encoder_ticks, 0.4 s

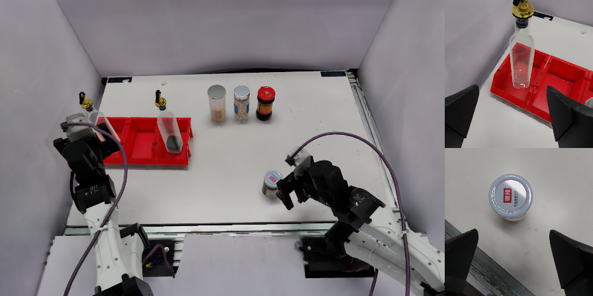R joints 41 31 27 -32 1 1, 169 -163 127, 62 50 -60, 63 -77 1, 86. L joints 24 39 37 -8 0 0, 270 425 260, 90 40 -18, 41 -91 0, 85. Camera -199 17 952, 53 3 -85, -1 -100 -4
2509,2404,2358,1685,2059,2062,86,2320,2489,2468,1952,2046,2049,85

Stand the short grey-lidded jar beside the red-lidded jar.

2513,2420,2328,1691,2042,2054,86,2320,2489,2468,1952,2046,2049,86
